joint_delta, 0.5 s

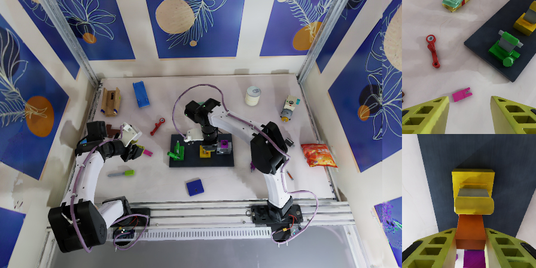R joints 45 117 100 -77 3 -45, 278 -50 96, 0 -7 -100, 100 -1 0, 24. L joints 11 62 43 -43 39 50, 260 249 144, 48 -54 -70, -75 -66 0, 41. Camera -169 -15 949, 51 1 -86, -2 -100 -2

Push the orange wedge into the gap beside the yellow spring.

R498500476527500500476 L500500500500500500501
